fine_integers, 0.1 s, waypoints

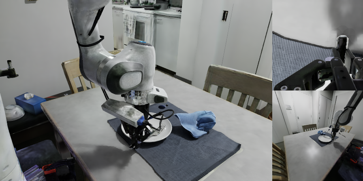R 394 25 35, -6 -1 -100, -21 98 0, 14. Camera 50 -442 528, 53 72 -45, 80 -59 0
39357,2450,3515,3230,-30631,118,1351

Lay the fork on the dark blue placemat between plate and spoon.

38971,248,6515,3347,-30629,69,0
